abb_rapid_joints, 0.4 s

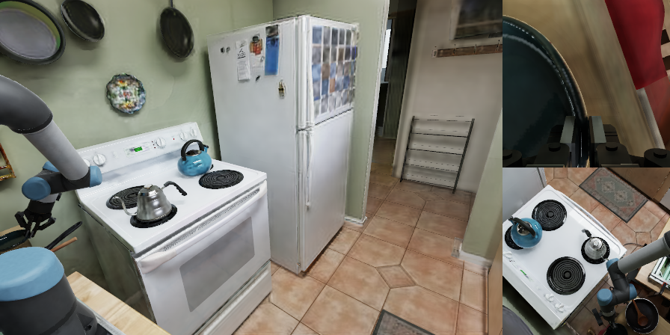R joints -128 -55 106 -137 -57 -8, 617 -141 15, 29 47 -83, -44 -71 -56, 6. Camera -584 60 550, 51 -77 -37, -85 -53 -7
MoveAbsJ [-128.2,-55.4,106.5,-136.8,-56.6,-7.6], vmax, fine, tool0;
g_MoveTo 6.3;

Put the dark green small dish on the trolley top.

MoveAbsJ [-126.2,-55.3,107.4,-137.8,-56.6,-7.7], vmax, fine, tool0;
g_MoveTo 0.0;
